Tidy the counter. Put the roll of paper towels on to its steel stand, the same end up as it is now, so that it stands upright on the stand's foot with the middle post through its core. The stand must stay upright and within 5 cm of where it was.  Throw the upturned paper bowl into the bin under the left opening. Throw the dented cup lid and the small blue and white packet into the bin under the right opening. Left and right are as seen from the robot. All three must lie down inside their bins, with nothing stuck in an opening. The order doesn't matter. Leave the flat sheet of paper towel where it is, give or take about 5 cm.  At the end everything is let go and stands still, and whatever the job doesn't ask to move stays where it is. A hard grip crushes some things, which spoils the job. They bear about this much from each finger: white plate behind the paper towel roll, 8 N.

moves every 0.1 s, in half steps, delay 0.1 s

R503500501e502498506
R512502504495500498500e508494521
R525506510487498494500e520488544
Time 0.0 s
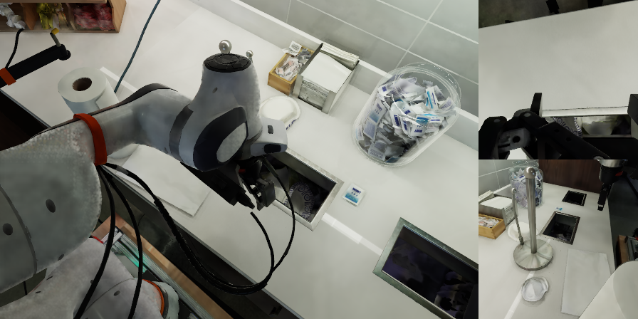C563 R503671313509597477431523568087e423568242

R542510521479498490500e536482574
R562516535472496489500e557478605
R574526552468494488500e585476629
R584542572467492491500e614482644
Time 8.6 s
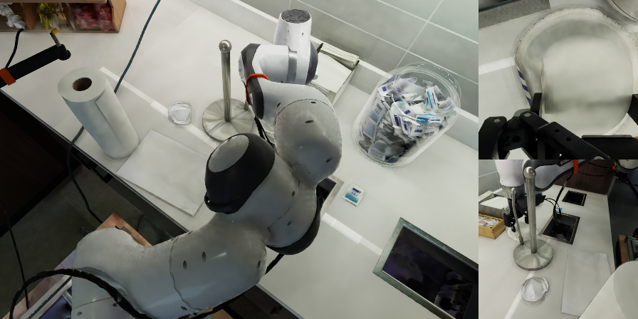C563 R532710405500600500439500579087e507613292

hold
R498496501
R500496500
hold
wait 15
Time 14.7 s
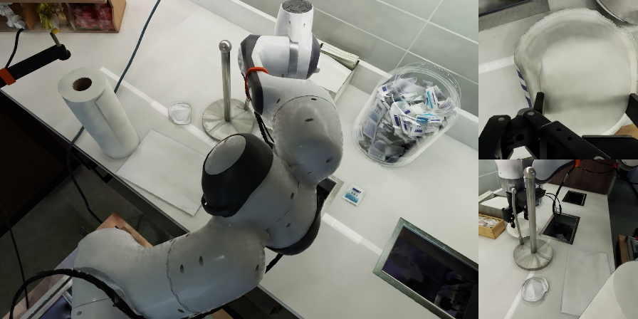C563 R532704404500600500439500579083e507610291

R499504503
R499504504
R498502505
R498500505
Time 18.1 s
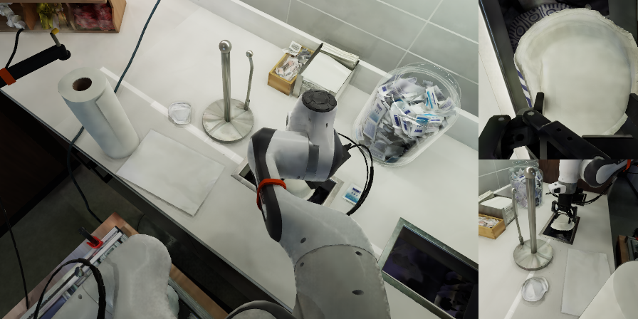C563 R535710344497600497425495434083e508604235

R499494504507498495500
hold
hold
hold
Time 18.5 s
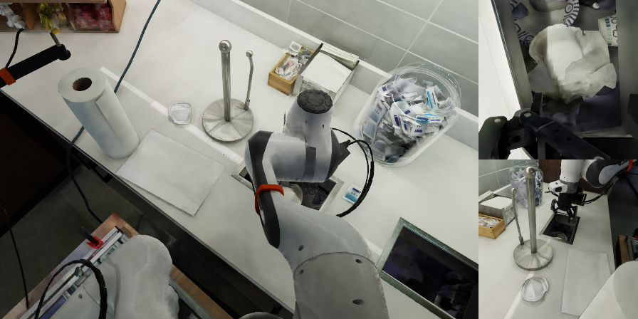C563 R535708345500600500427500432087e509605233

hold
hold
hold
hold
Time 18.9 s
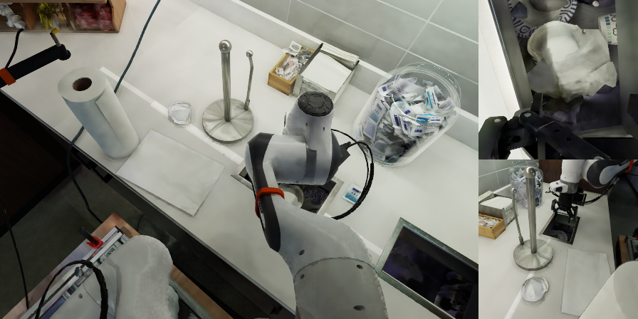C563 R535708345499600501426500433087e509606232

hold
hold
hold
R504500499
R506500498
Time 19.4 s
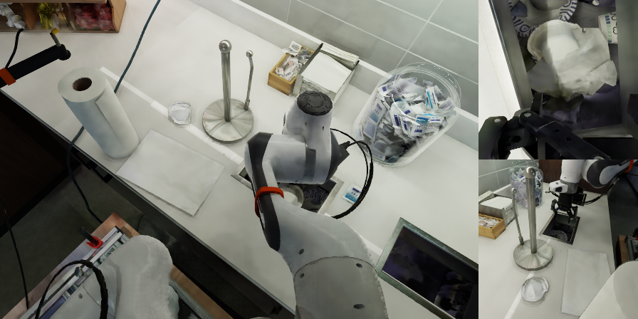C563 R534708346499600501426500433087e509606232

R506500498
R506500498
R506500498
R506500498
R506500498
R506500498
R506500498
R505500496
R503500497
hold
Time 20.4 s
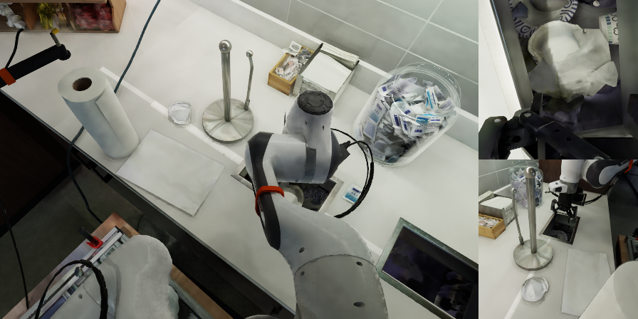C563 R535709346500600501426500433087e509606233

hold
hold
hold
hold
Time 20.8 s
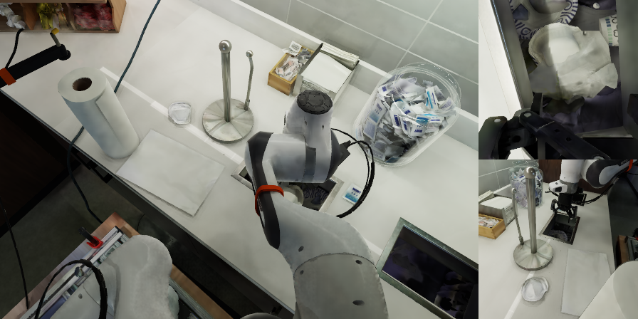C563 R535709346500600500426500433087e509606233

hold
R472480504501502502477
R444460510501502502477
R405428503501510502477
R373404491499516503493
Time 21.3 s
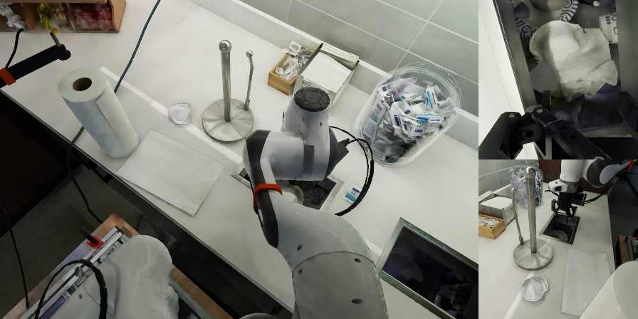C563 R533706347501600501425501433068e508605232

R362390465499528503500
R364386443497536503500
R368390431497544503500
R373392431499546503500
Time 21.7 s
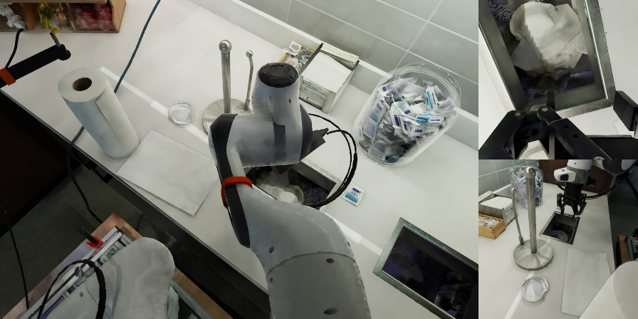C563 R514690346501600500417501444064e502599228

R370394447501548502500
R366396466501548504500
R362396489502546506500
R361396504502544506500
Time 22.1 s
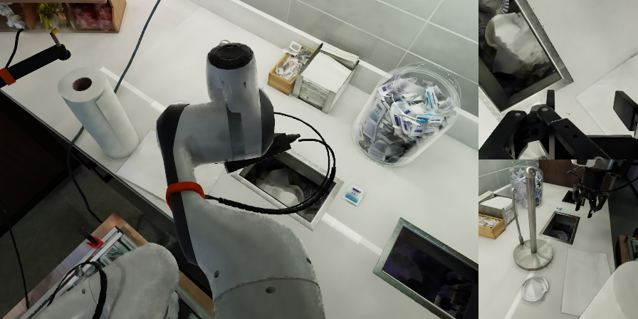C563 R498676340502600499407502462064e493593221

R363398520504542505500
R362400529501542504500
R364402541501540504500
R365400551499540504500
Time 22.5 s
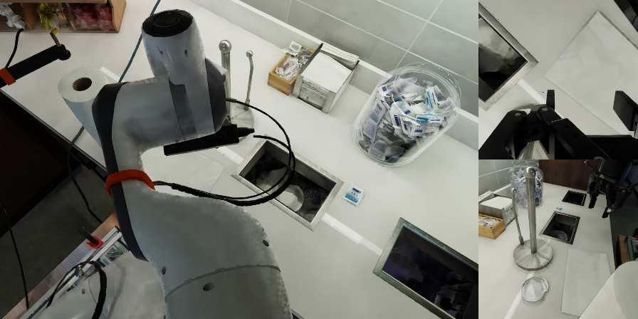C563 R473661342501600500401502486064e489588223

R368400559499540503500
R368400563499540503500
R365404568499540503500
R364408571497540503500
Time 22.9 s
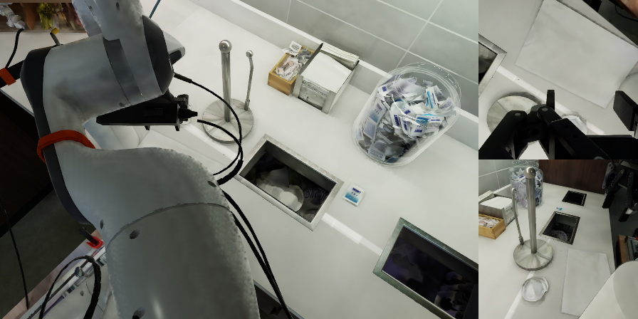C563 R452649349501600501400501505064e484581233

R362418578497540503500
R362428582497542503500
R363446591499542503500
R363460597499540503500e393456609
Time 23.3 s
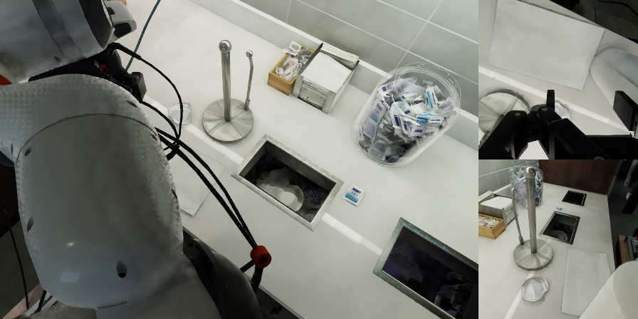C563 R431641358502600500403502525064e474572247

R389480587501532504500e408470591
R415492576502526506500
R453488553503518508500
R481478537504512511500
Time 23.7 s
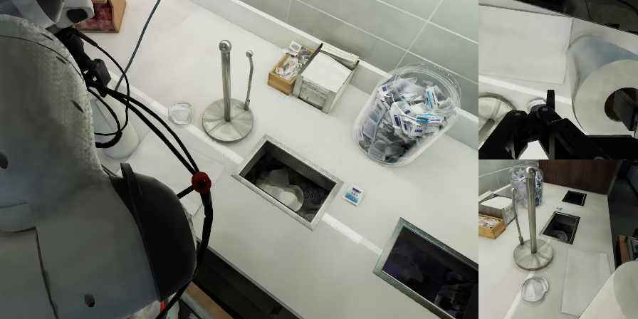C563 R414642367505600499407505538064e461567260

R496468523503508514500
R500462517504506516500
R498462513504504516500
R498464511505502513500
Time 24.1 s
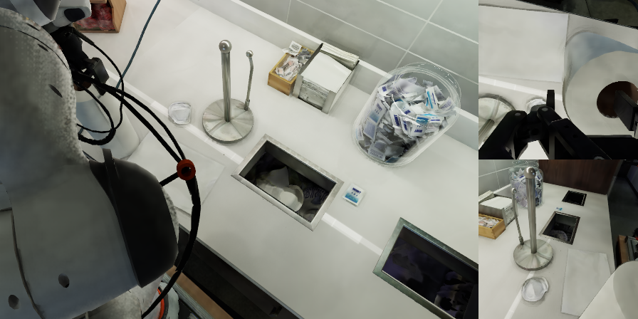C563 R413644370506600498409506541064e457566263

R499468509504502511500
R501478502503500508500
R501488497
R502498495
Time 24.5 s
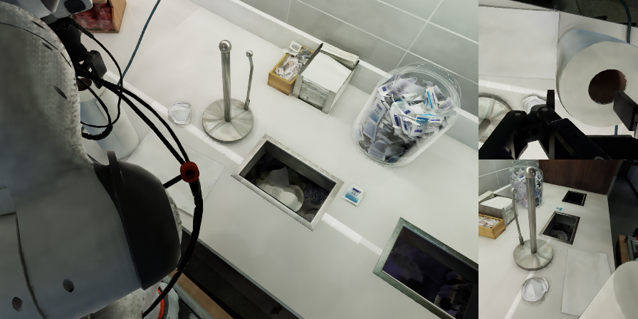C563 R412640372501600500410501543064e458566263

R502502495
R501506496
R501506496
R501506496
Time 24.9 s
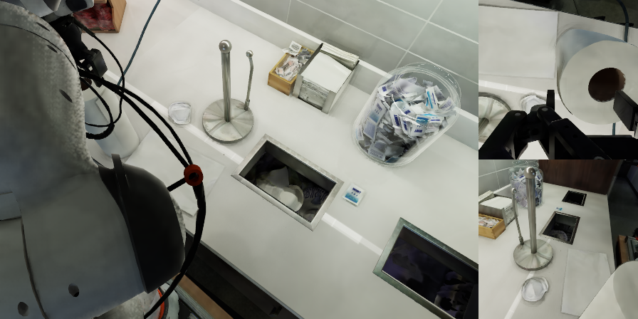C563 R412639372500600501410500543064e459567262

R501506496
R501504496
hold
hold
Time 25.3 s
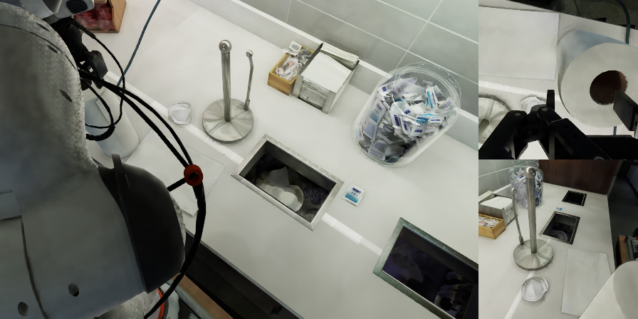C563 R412640371500600500409500542064e459567262

hold
hold
R505518496
R509536490
R509534490
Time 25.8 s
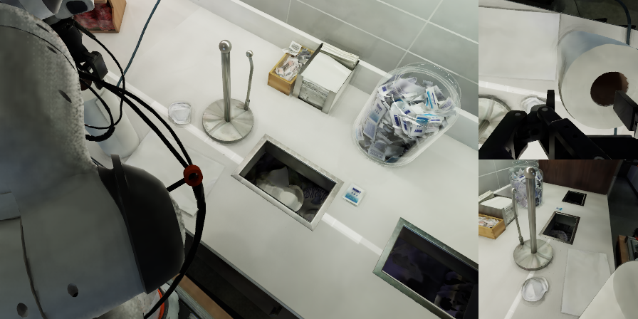C563 R412640371500600500409500542064e458567262

R507538495
R504536501
R501528504
R501518504
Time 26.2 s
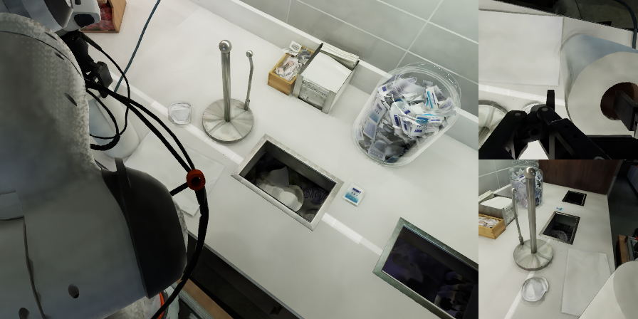C563 R413646369500600498409501542064e459567261

R502508506
R503502508504500501460
R503500508504500501460
R505500507504500501460
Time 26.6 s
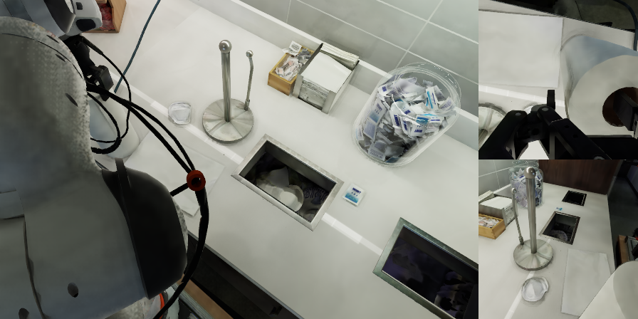C563 R413648369500600498409501542064e459567261

R505500507504500499460
R505502502502500499466
R505504502501500497474
R505504502501500497474
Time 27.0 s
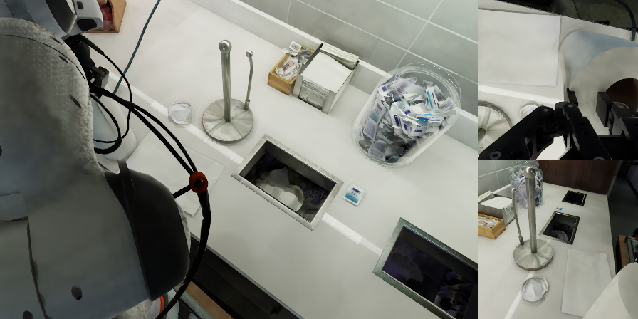C563 R413647370499600499409499542026e460567261

R503504503501500497474
R503504503
R503504501
R503504501
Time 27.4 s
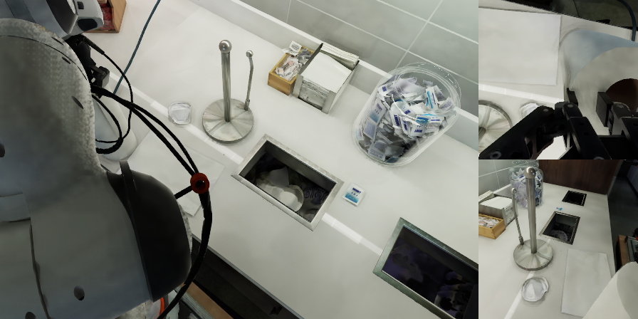C563 R413647370499600500409499542026e460567261

hold
R502478499
R501454497
R501454497
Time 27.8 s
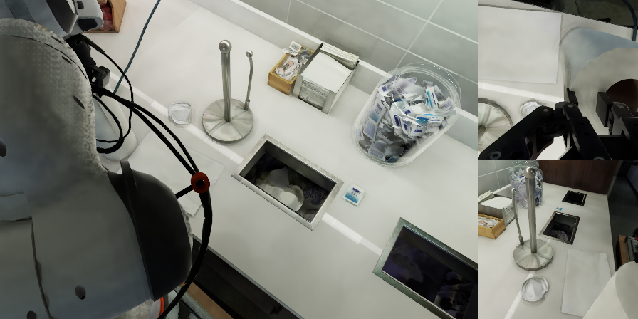C563 R413647370500600500409500542026e460567261

R497454499
R496458499
R493464498
R493468498
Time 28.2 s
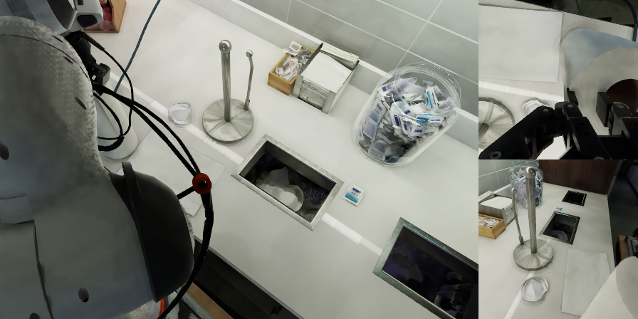C563 R414645370500600500409500542026e460567261

R493468498
R493472498
R493480498
R495490498
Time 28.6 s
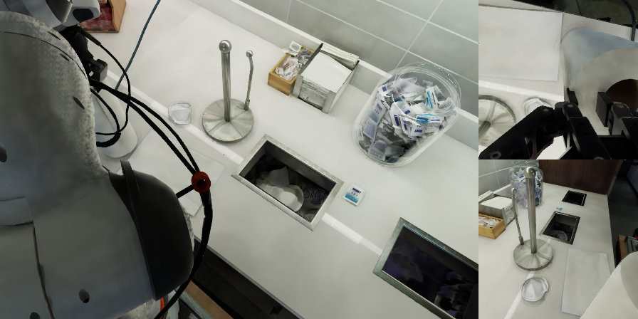C563 R414643370500600500409500542026e460567261

R497500497
R497504499
R497504499
R497504499
R497504499
R497504499
R497504499
R497504499
R497504499
R499504498
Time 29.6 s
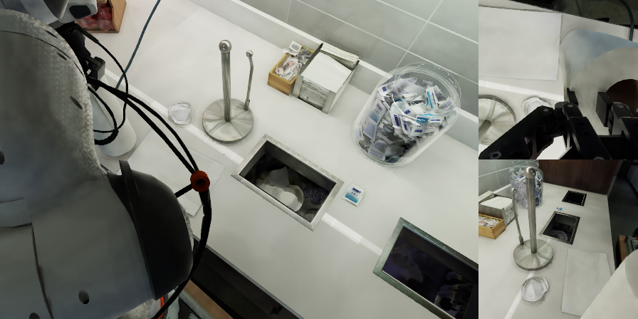C563 R413641370500600500409500542026e460567261

R500504500
R500504500
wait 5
R503472503
R505444502502502499490
R519402499504510501490
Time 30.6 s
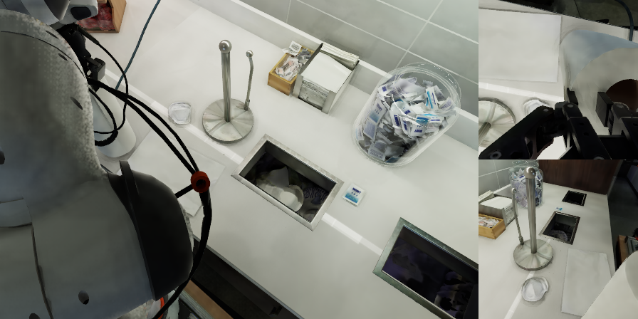C563 R413641370500600500410500543026e460567260

R535368496506520500490
R550348490511528500490
R559340487513534500490e537510478
R567342486514536497490e536510481
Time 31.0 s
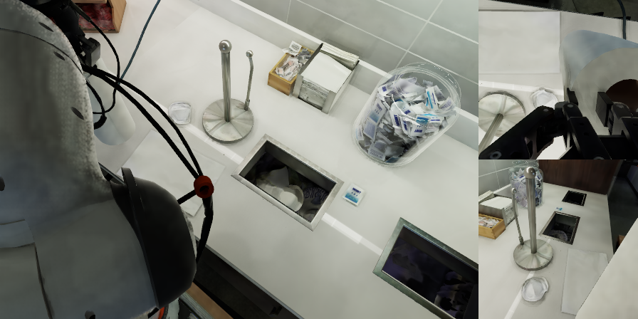C563 R417625370499600502414498551026e462567259

R572346488513538495490
R576348492514538493490
R574350494516538490490
R575350496516540490490
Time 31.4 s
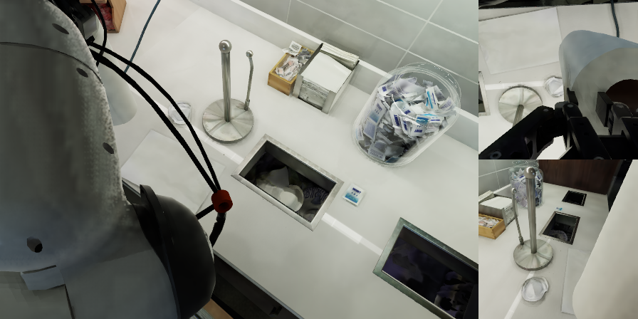C563 R426603367497600508425493565026e465568256

R578350497516540490490e488496519
R589352499516544490490e482496526
R597356503515546488490
R608368510514548491490
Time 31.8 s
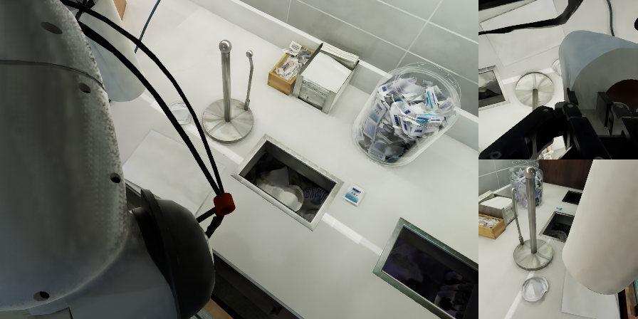C563 R436583365499599515438488577026e465568256

R617380517512550491490
R619404523509548490490
R617424523507546489490
R603442520505540490490
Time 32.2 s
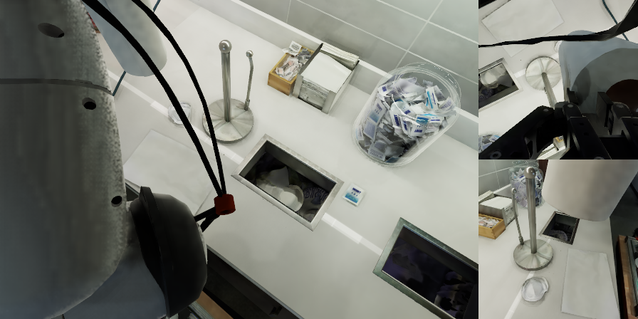C563 R450567365499598520454482587026e463567259

R602456518503540490490
R604466515502538493490
R598472513502536495490
R591478511501532497490
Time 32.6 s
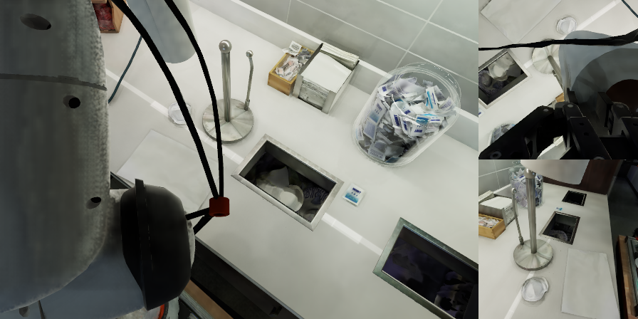C563 R465562367504598522469480593026e460567262

R578482510501528497490
R567486510501524497490
R558488507501520496490
R548488508501516496490
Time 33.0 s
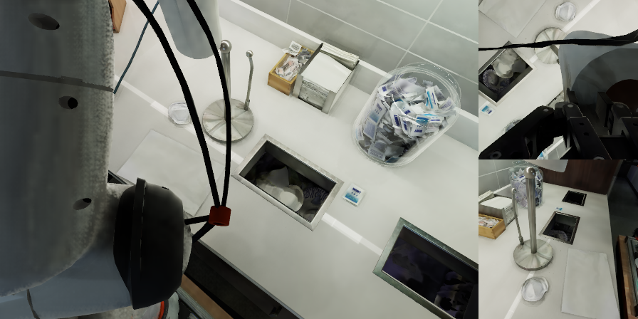C563 R475561368504597522481479596026e459567265

R536488506501512496490
R534488507501510496490
R532490505500510494490
R534490505500510494490
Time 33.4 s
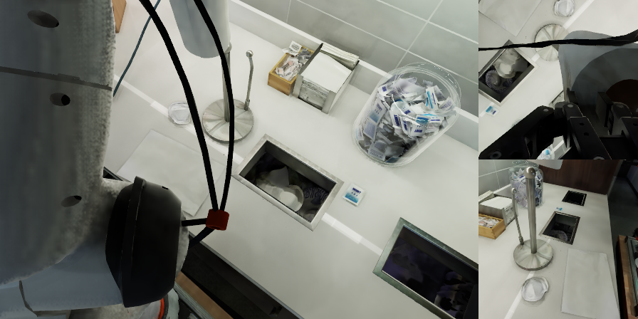C563 R479561369504597522485479597026e458567266

R536490504500508494490
R536490504501508496490
R534490505501508496490
R529490504500506494490
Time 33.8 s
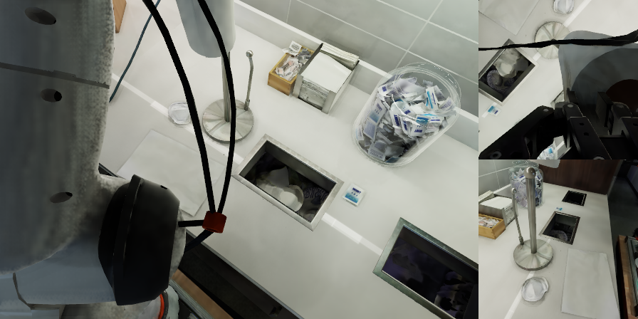C563 R482561369504597522488478597026e457567268

R522490503500506494490
R518490502499504492490e492500514
R515492501499504492490
R515492501500504494490
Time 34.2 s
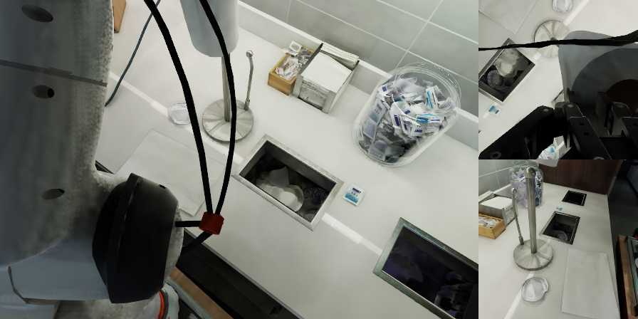C563 R483561369504597522489478597026e457567269

R516492498500504494490
R518492496499504492490
R514494497499504492490
R509498497498502494490
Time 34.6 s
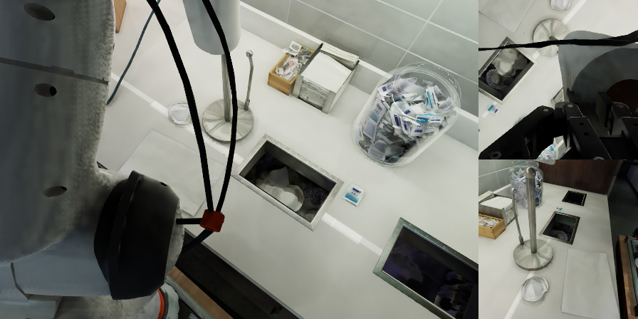C563 R484560370505597523490478597026e457567269

R504500499
hold
hold
hold
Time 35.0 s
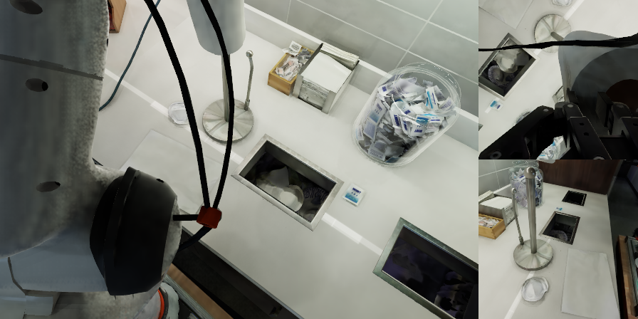C563 R485560370507597522491479597026e456567270

hold
hold
hold
hold
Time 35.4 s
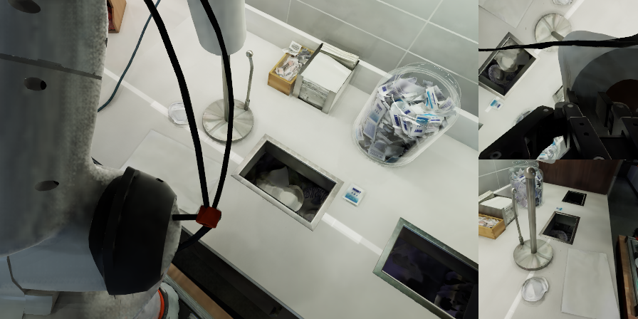C563 R485560369508597522490479597026e456567270

hold
R505520507
R507540514496500501490
R508554523495500504490
R507562530496498506490
R510560533496500506490
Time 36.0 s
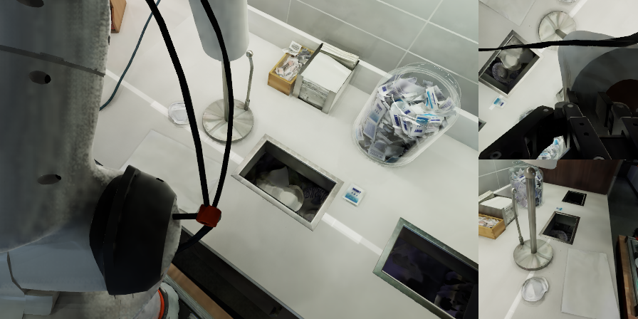C563 R486563370509598519490482598026e456567270

R510556533496500508490
R507552536496498508490
R501552538495498510490
R500556540493500509490
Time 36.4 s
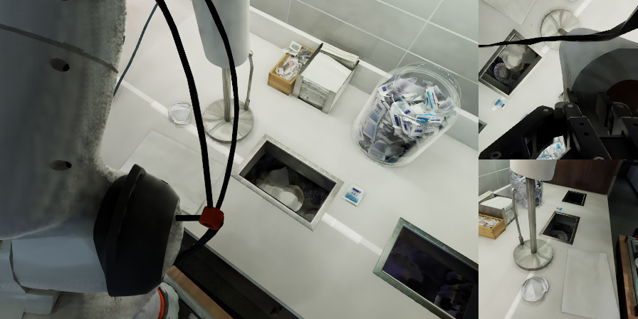C563 R489570373508598516490485598026e456567271

R498556541492500507490
R499556543491502505490
R498556541491502503490e420514574
R504562539491502503490
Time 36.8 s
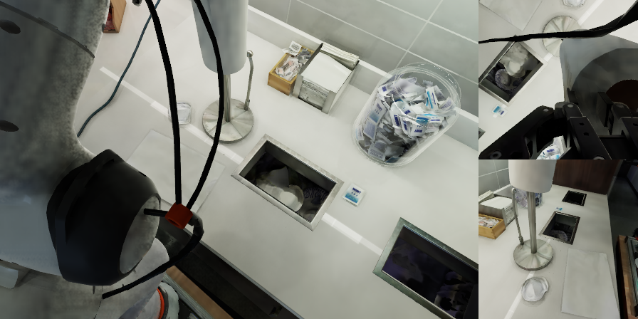C563 R489575376504599513490488599026e452567275

R510568539488504502490
R509576535491504503490
R512582532492504507490e483510530
R508588527495504510490
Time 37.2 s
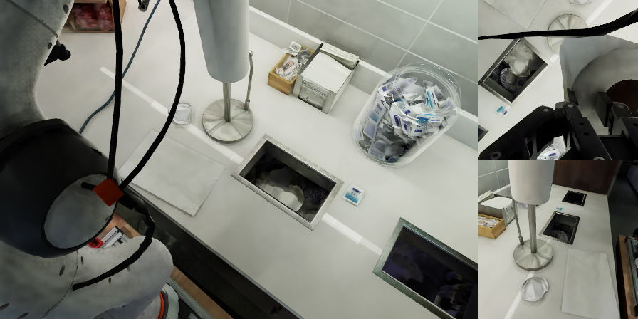C563 R489583381506600506489494599026e443569284

R506592523498502513490
R506602517500502513490
R502610512502502512490
R496618506502502512490
